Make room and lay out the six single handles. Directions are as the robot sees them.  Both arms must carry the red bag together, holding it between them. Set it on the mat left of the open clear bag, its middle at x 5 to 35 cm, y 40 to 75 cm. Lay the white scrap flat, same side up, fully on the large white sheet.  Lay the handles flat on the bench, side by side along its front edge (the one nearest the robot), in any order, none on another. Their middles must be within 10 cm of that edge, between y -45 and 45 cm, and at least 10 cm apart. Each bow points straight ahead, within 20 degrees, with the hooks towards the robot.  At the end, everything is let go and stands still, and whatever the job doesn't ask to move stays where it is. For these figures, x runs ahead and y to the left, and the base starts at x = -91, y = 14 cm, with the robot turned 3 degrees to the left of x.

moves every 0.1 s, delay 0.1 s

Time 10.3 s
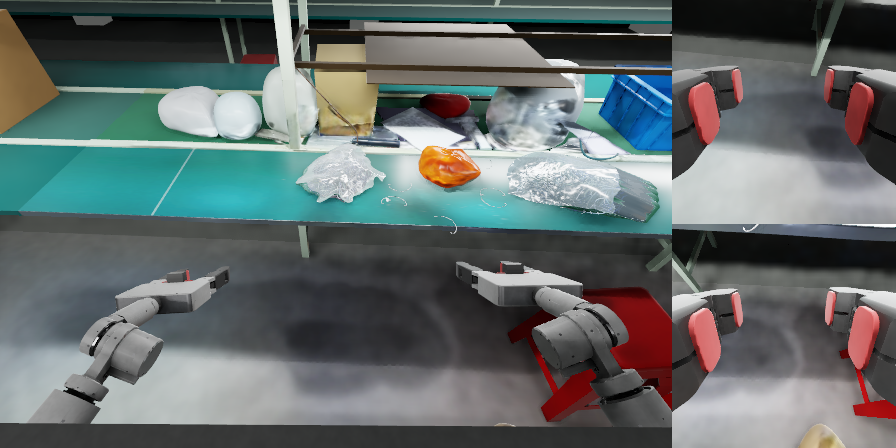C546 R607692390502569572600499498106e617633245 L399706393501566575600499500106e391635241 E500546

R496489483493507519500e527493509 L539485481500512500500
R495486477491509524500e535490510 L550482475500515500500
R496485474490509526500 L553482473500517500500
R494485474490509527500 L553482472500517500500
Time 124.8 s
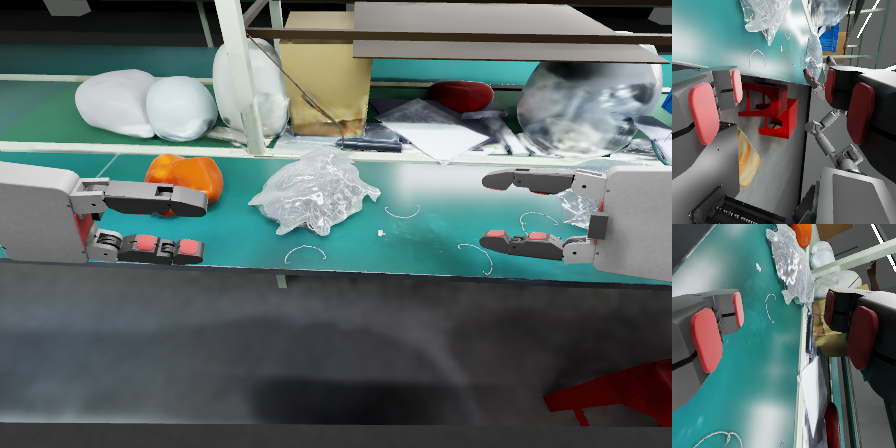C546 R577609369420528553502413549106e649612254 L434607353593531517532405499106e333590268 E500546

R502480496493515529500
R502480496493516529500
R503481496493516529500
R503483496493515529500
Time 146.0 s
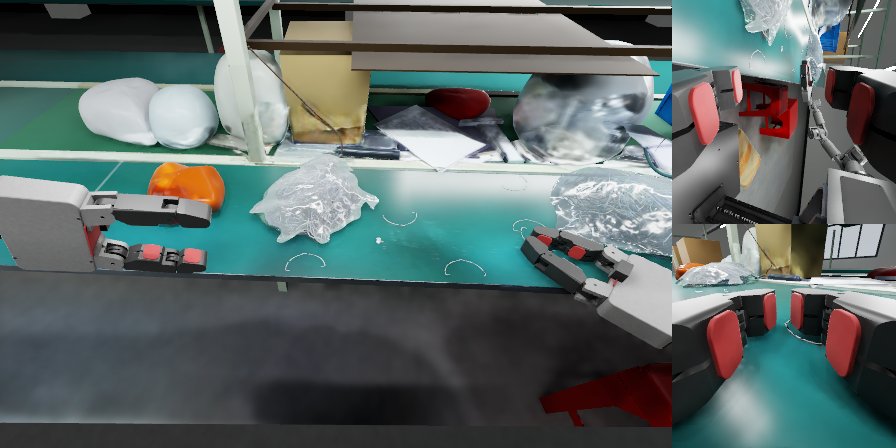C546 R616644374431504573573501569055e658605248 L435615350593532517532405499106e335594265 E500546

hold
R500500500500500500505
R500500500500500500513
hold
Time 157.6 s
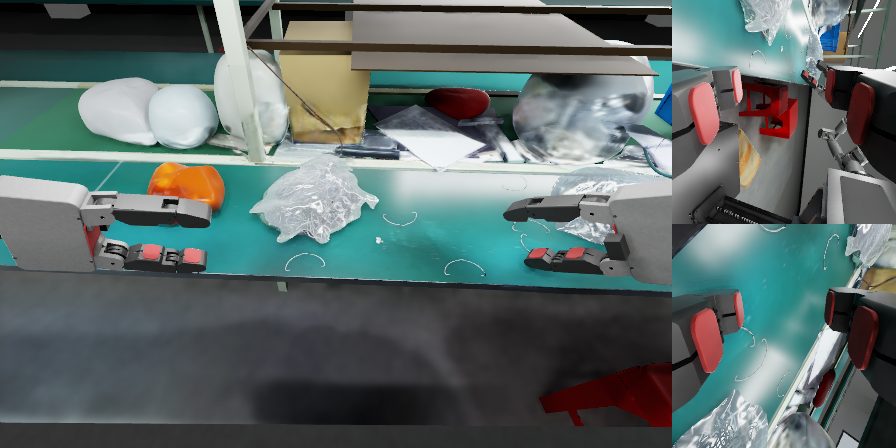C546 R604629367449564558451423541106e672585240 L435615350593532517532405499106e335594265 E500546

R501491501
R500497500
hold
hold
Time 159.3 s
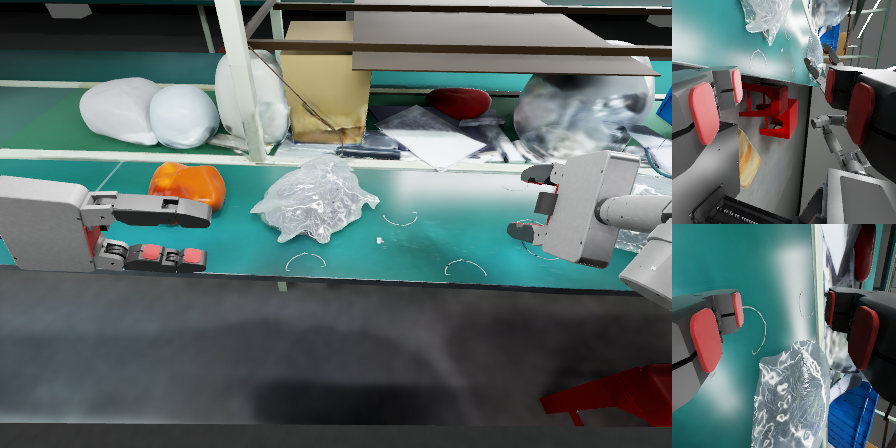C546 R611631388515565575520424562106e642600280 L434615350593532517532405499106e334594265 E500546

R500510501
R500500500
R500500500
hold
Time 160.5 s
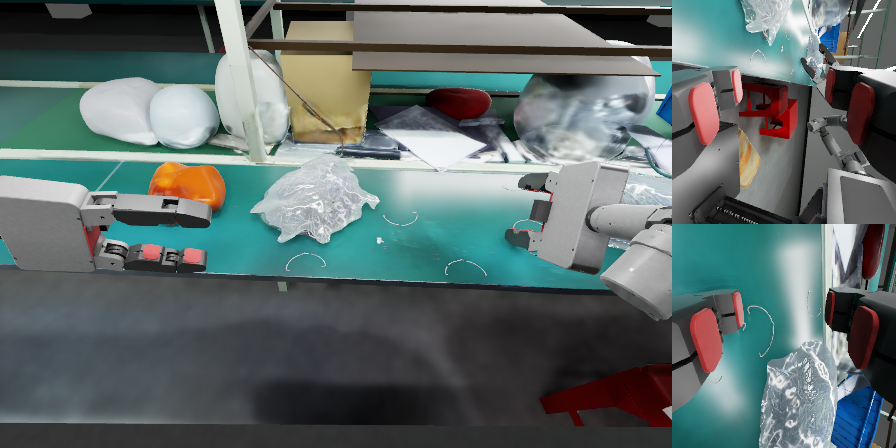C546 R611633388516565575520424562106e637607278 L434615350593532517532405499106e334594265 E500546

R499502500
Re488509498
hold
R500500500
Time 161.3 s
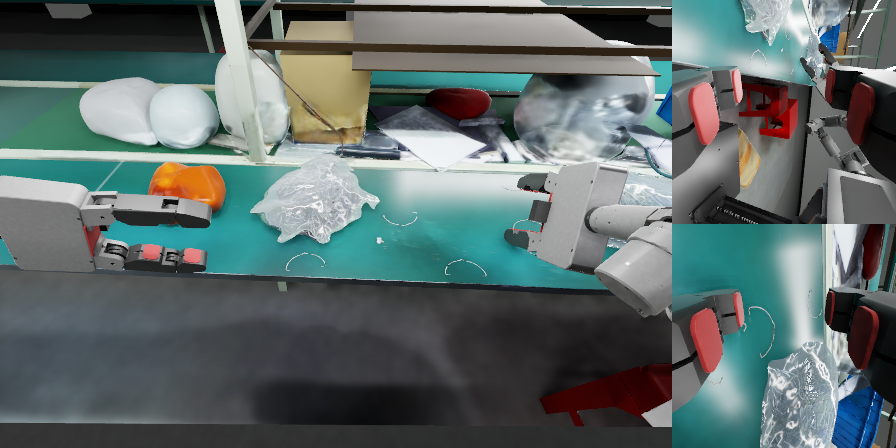C546 R611634388516564575520424561106e633611277 L434615350593532517532405499106e334594265 E500546

hold
R501500500e493506498
R504500500500501500500e489509497
R507500500500502500500
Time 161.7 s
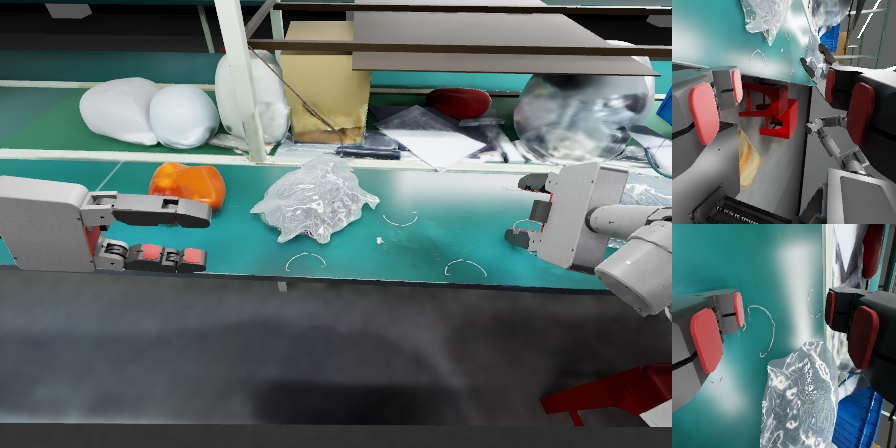C546 R612634388516564575521424561106e632611277 L434615350593532517532405499106e334594265 E500546

R512500499500503500500
R515500499500504500500
R515500499501505500500e491507498
R515500499501505499500e488508498
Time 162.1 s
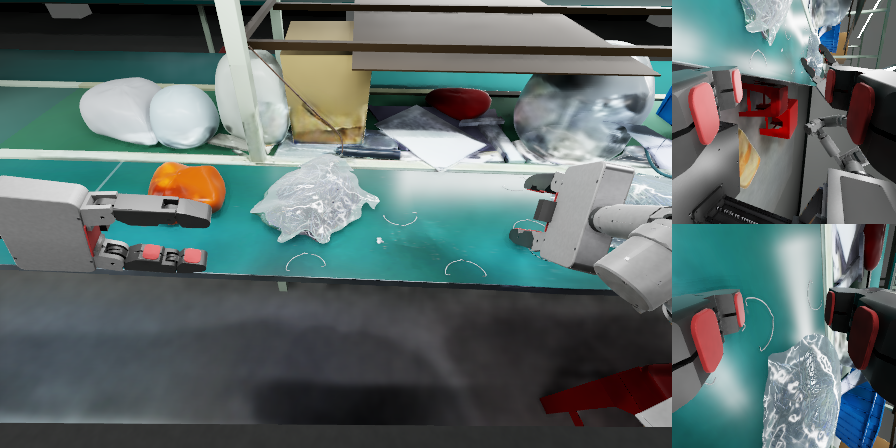C546 R618634388520564574525423559106e630612277 L434615350593532517532405499106e334594265 E500546

R513500499500505500500
R513499499500505500500
R512500498500506500500
R512500498500507500500e484504504
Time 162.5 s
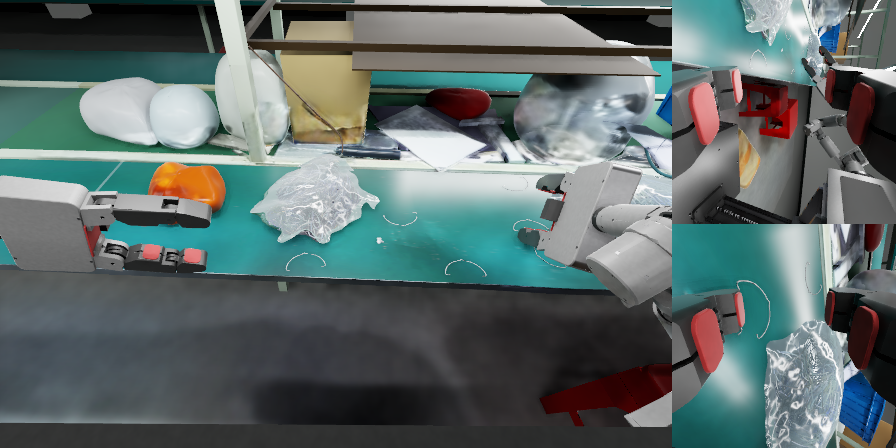C546 R623634387526564572530423557106e626614277 L434615350593532517532405499106e334594265 E500546

R511500498500507500500e481505505
R510500497500507499500
R510499497500507499500
R511499497499507500500
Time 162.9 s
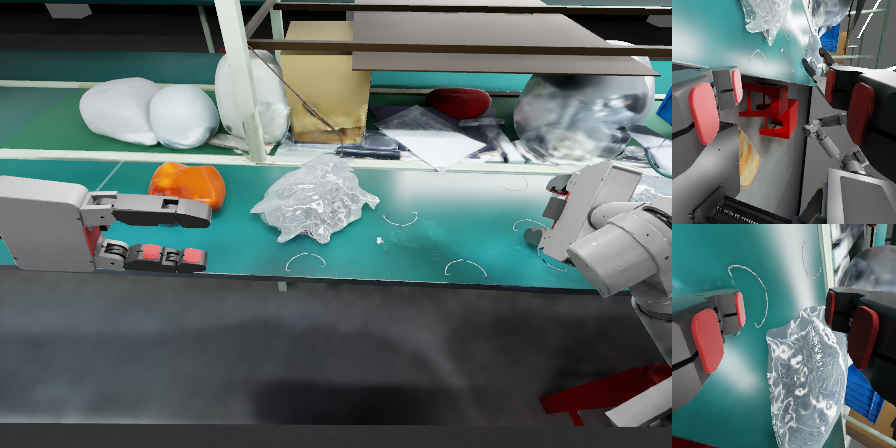C546 R627634386534564569535423554106e621615279 L434615350593532517532405499106e334594265 E500546

R510499497499507500500e482502505
R509500497500507500500e480504503
R503492499500504500500
R498484501
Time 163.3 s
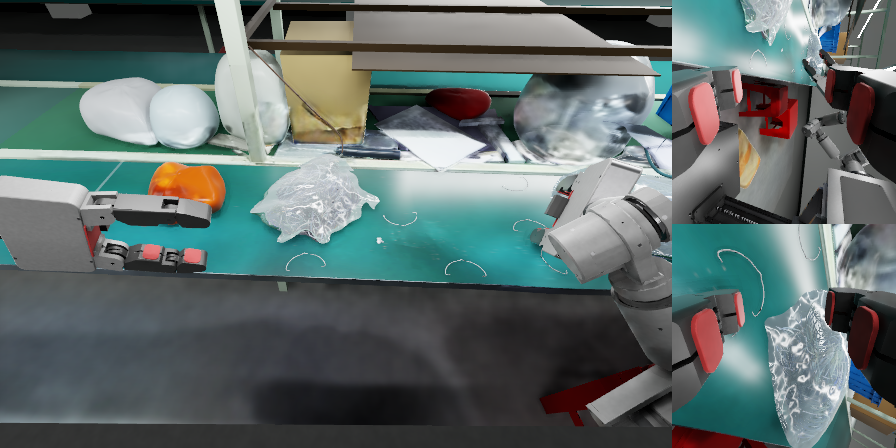C546 R630633385540564565540424551106e616614282 L434615350593532517532405499106e334594265 E500546

R497483501
R497485501e489495509
R499491500e491498504
R499497500
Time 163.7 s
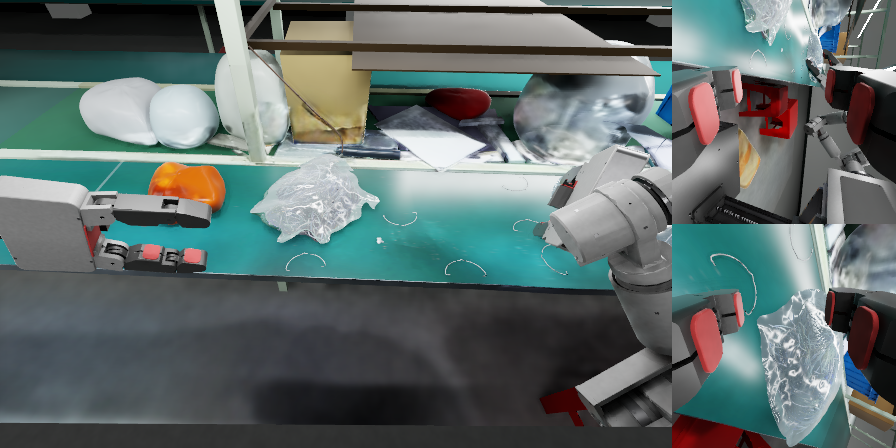C546 R629627386539564566539423551106e613612286 L434615350593532517532405499106e334594265 E500546

hold
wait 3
R496498509500500499500
R491497517499500498500
R486500526496499494500
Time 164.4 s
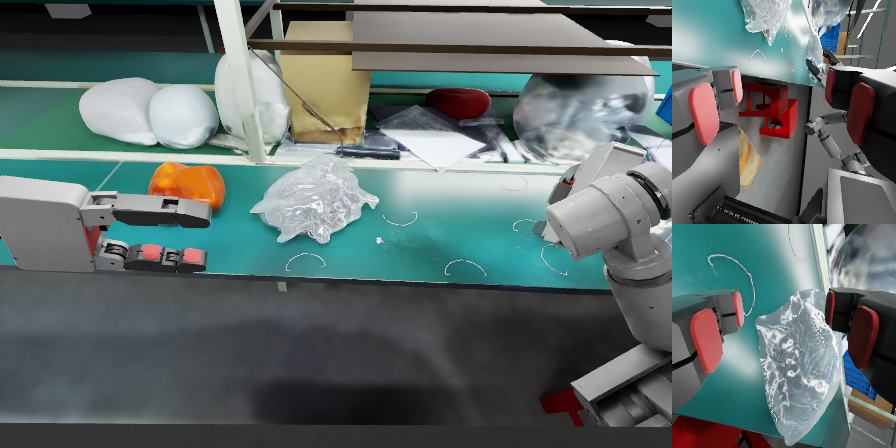C546 R628627388541564565538423552106e610610288 L435615350593532517532405499106e334594265 E500546

R484504532495499492500
R489510520497500495500
R496514506e489507495
R499513499e492510492
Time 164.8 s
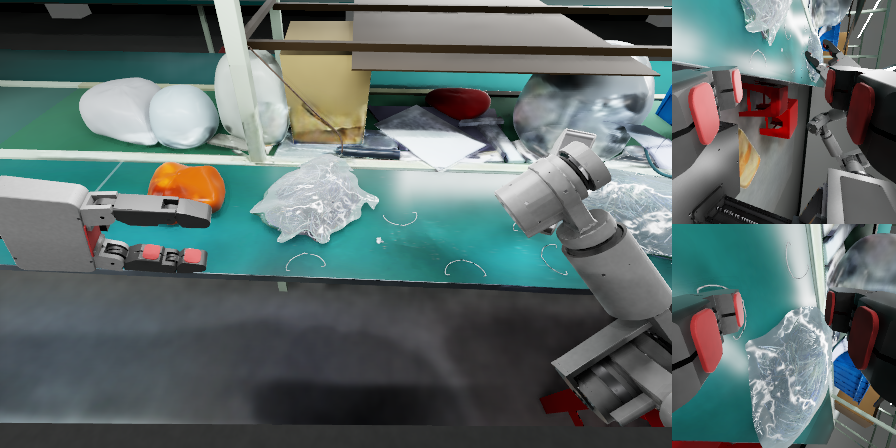C546 R623630397545564562532423555106e605607292 L434615350593532517532405499106e334594265 E500546

R500508499
R500505500
R500502500
hold
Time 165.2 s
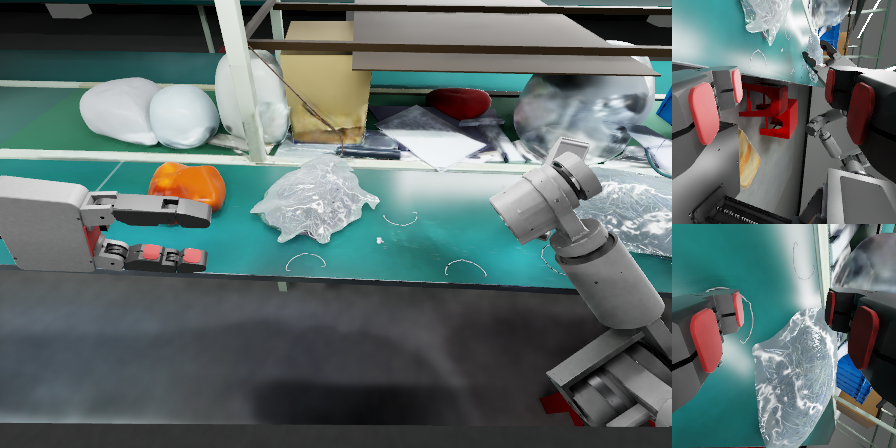C546 R623633397545564562532423556106e604609290 L434615350593532517532405499106e334594265 E500546

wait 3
R500501500
R500501500
R500501500
hold
hold
R500499499
R500498499
hold
R500500500
R499500500
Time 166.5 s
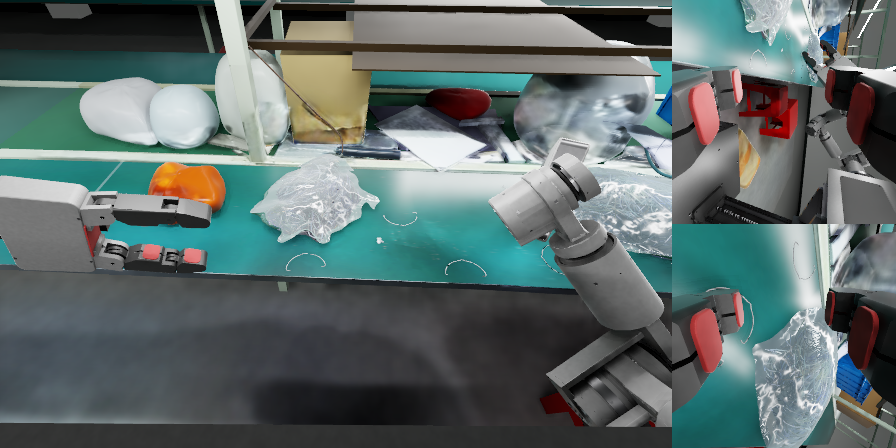C546 R623633397545564562532423555106e603609290 L434615350593532517532405499106e334594265 E500546

R496500501
R493500502500502500500
R490500503500504500500
R487500504500504500500
R486500504500504500500
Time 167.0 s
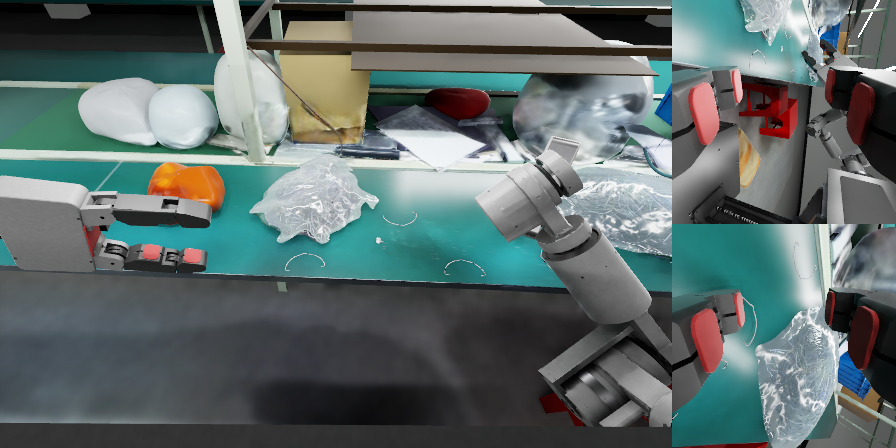C546 R620633398548564560534423554106e599607292 L434615350593532517532405499106e334594265 E500546

R486499504500504500500
R486499504500504501500
R486499505500504500500e477492504
R486500505500503500500e477493502
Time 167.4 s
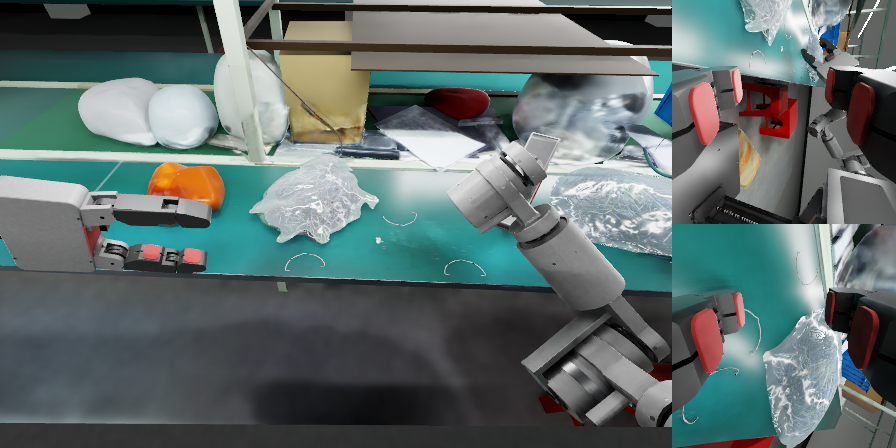C546 R615634399552564556538424553106e592603294 L434615350593532517532405499106e334594265 E500546

R485499505500502500500
R486499504
R486499504501501501500
R487500504
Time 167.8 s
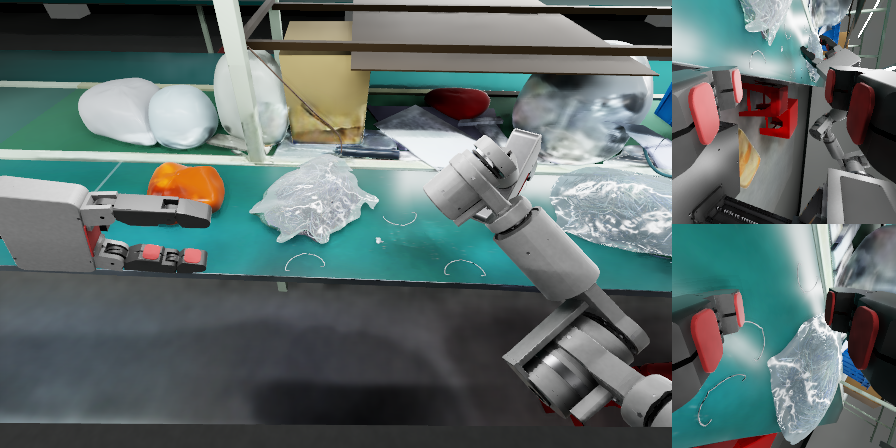C546 R610634401553564555539424552106e586600296 L434615350593532517532405499106e334594265 E500546

R487500504500501500500
R486500504
R485500505500501500500
R486500505
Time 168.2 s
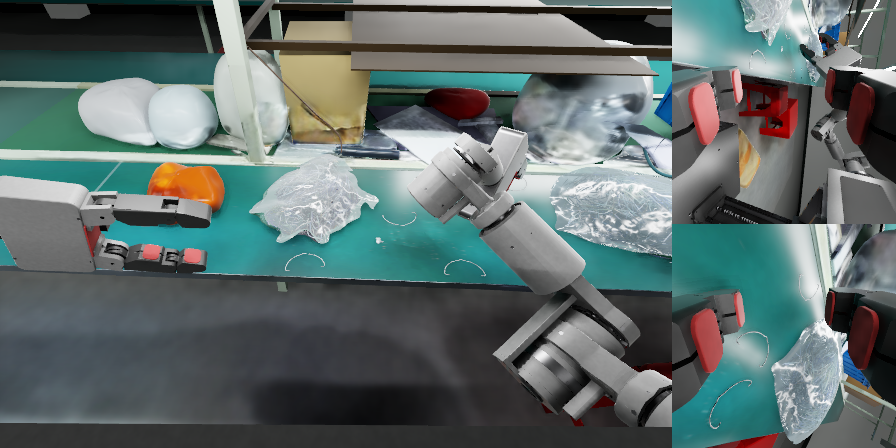C546 R605634403554564554539424551106e581597296 L434615350593532517532405499106e334594265 E500546

R486499505
R488499504500501500500
R489499503e486491500
R494491501
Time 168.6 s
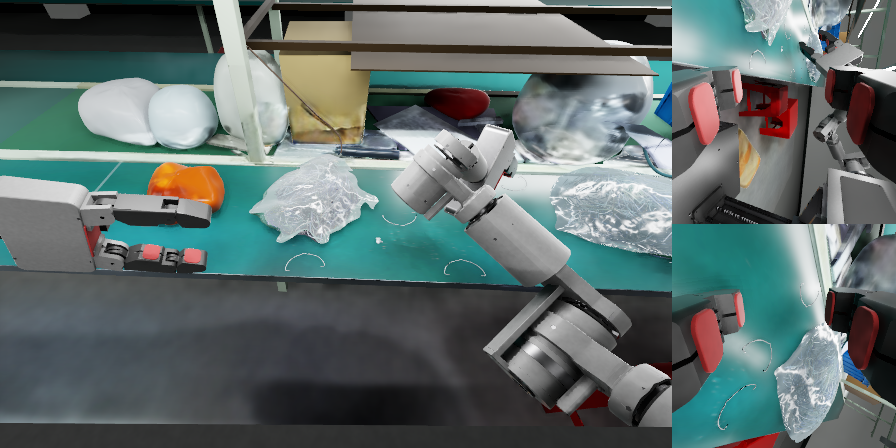C546 R600634404554564554540424551106e577594298 L434615350593532517532405499106e334594265 E500546

R500483500
R503482499
R502485499
R501492500
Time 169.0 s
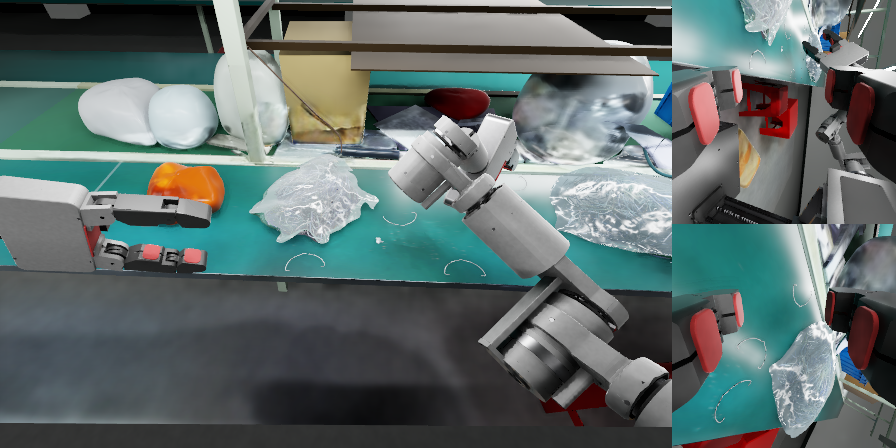C546 R600628404555564554540424551106e576591298 L434615350593532517532405499106e334594265 E500546

R500498500
hold
hold
R511499497
R521499493500498500500
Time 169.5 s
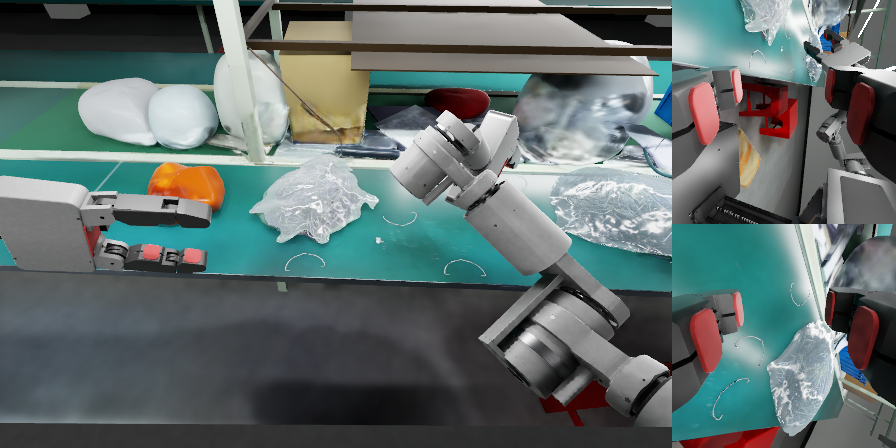C546 R601627404554564554540424551106e579593298 L434615350593532517532405499106e334594265 E500546

R538500486500495500500
R549501482500493500500
R553506481500492500500
R548508483500491500500
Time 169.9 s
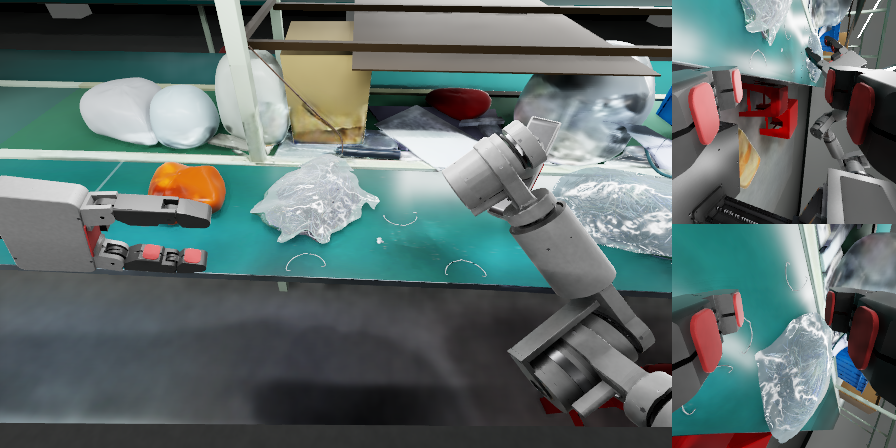C546 R618627398548564560535423554106e592603294 L434615350593532517532405499106e335594265 E500546

R528513489500495500500
R509517496
R500513500
R500506500
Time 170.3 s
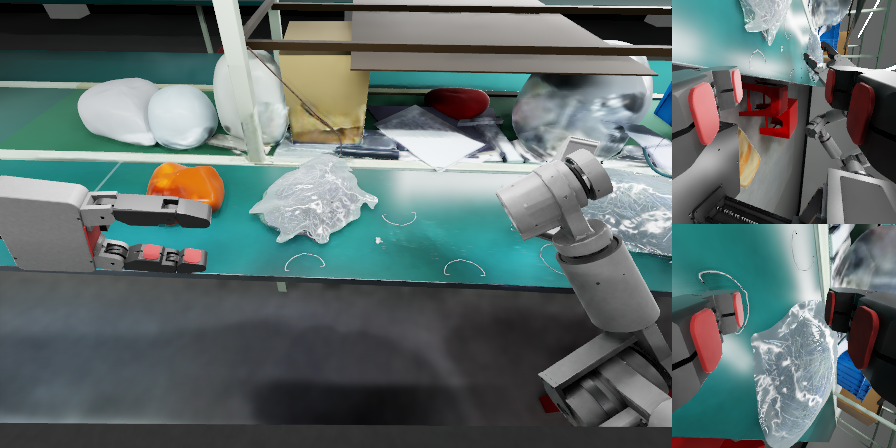C546 R625633395545565561533424556106e601611289 L434615350593532517532405499106e334594265 E500546

R500503500
hold
hold
hold
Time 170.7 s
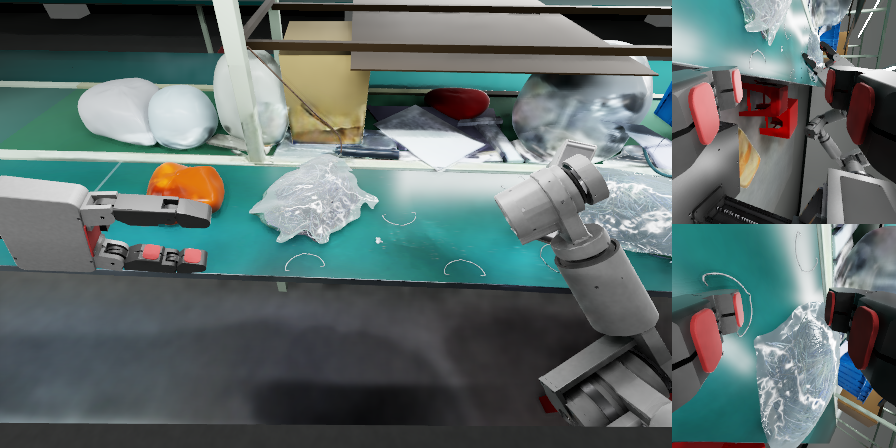C546 R625633395545564562533424556106e601611288 L434615350593532517532405499106e334594265 E500546

hold
hold
R500501500
hold
R500501500
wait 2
R500499500
hold
R499499500
R497500501
R496502502
R495502502
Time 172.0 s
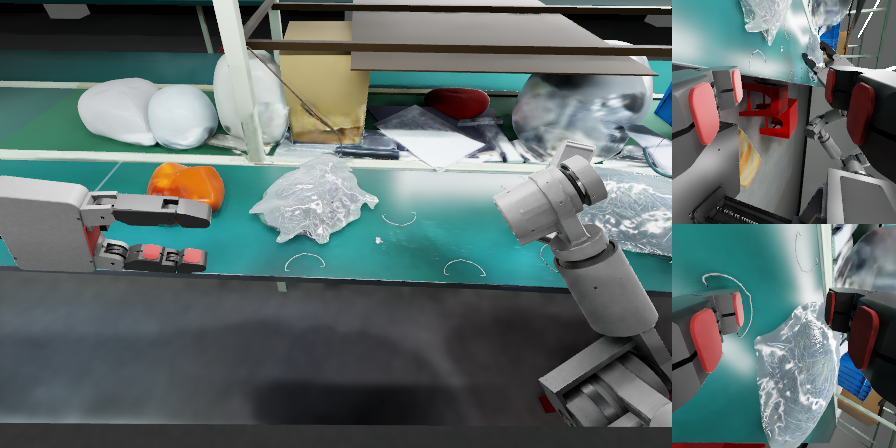C546 R625633395546564562533423555106e600611288 L434615350593532517532405499106e334594265 E500546

R492501504
R489501505500502500500
R487500505
R483501508500504501500e489489509
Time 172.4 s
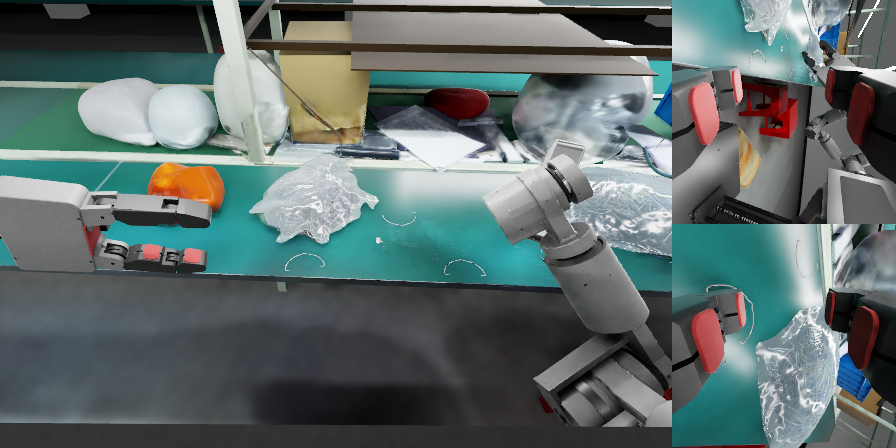C546 R623634396547564561533423555106e598610289 L434615350593532517532405499106e334594265 E500546

R484499508500504500500e489487511
R486500506500503500500
R486500505500502500500
R486500505500502501500
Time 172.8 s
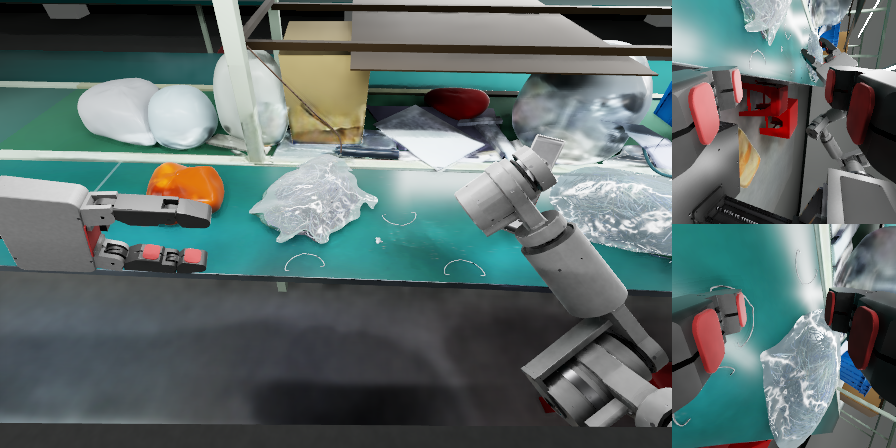C546 R616634399550564559536423553106e593606292 L434615350593532517532405499106e334594265 E500546

R487500506500502500500
R486501506500502500500
R491502503
R491503503500501501500
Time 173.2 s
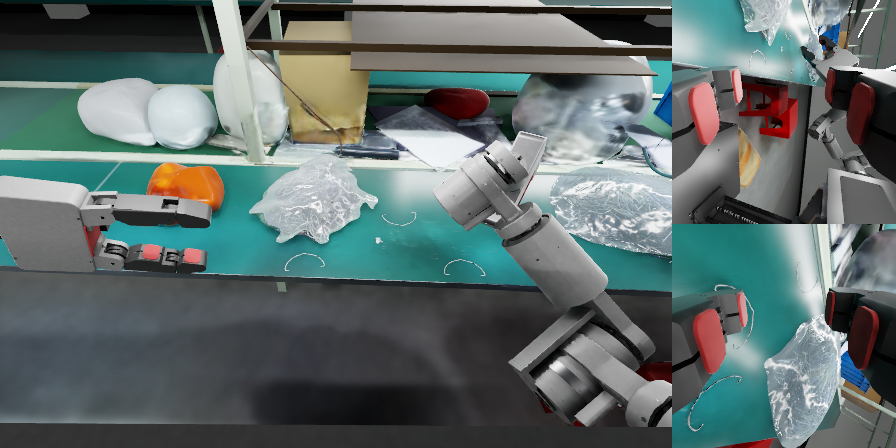C546 R612634401551564557537423553106e589603294 L434615350593532517532405499106e334594265 E500546

R490503503500502500500
R491501503
R491499503
R487499503501501502500
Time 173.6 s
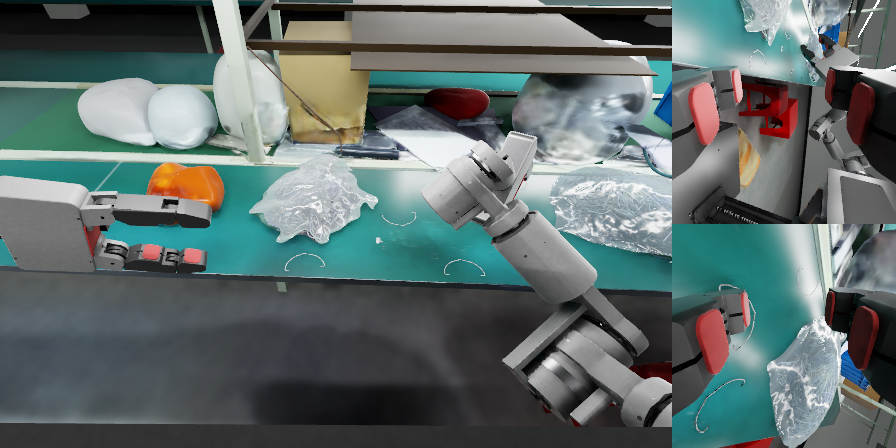C546 R610635402553564556537423552105e586601295 L434615350593532517532405499106e334594265 E500546

R489499503
R494499502
R494501502500501500500
R493501502
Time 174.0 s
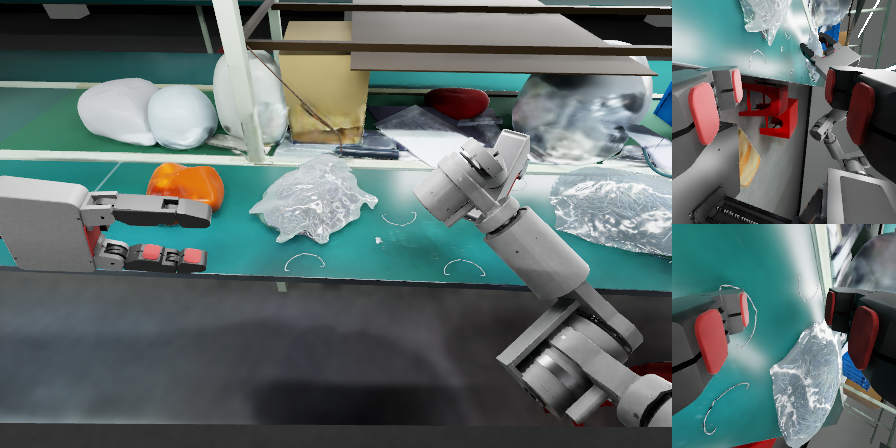C546 R607635403553564556538423551106e584600295 L434615350593532517532405499106e334594265 E500546

R493500502
R494500502500501501500
R495501501
R496500501
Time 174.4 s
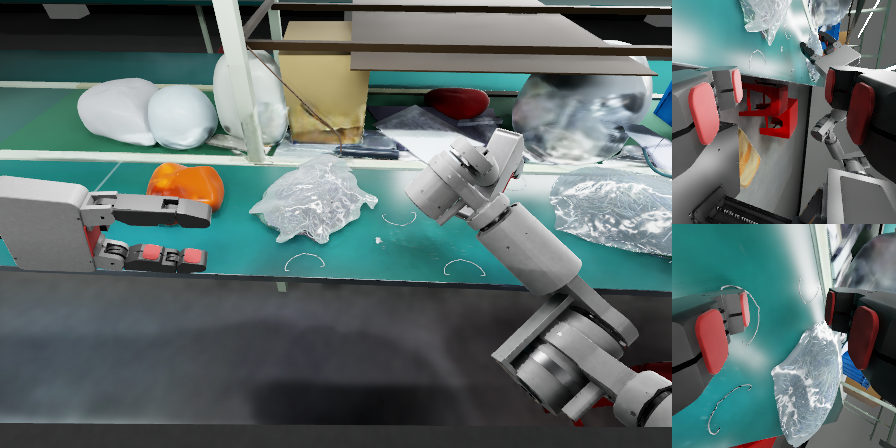C546 R605635404554564555539423551106e581598296 L434615350593532517532405499106e334594265 E500546

R496500501e493498499
R495500501e492497499
R494500501500501500500
R495500501
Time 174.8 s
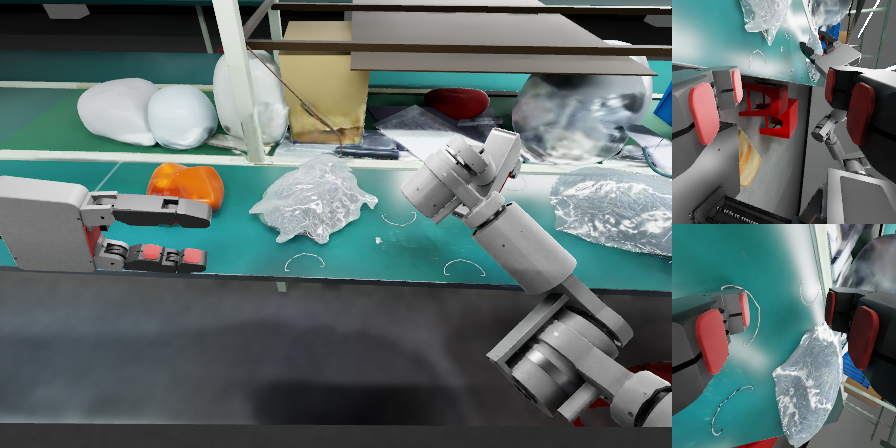C546 R603635404554564555539423551106e579597296 L434615350593532517532405499106e334594265 E500546

R495500502
R495500502
R495500501
R496501501500501501500
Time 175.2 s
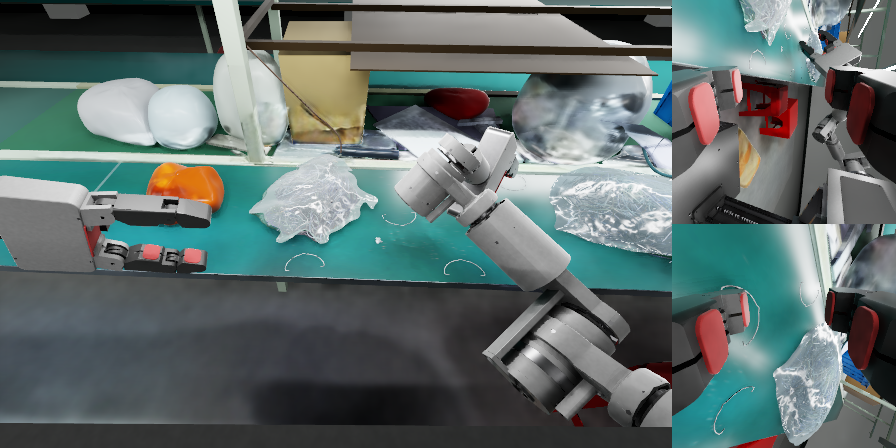C546 R602635405554564555539423551106e578596296 L434615350593532517532405499106e334594265 E500546

R496501501
R495500501
R495500501
R497500501
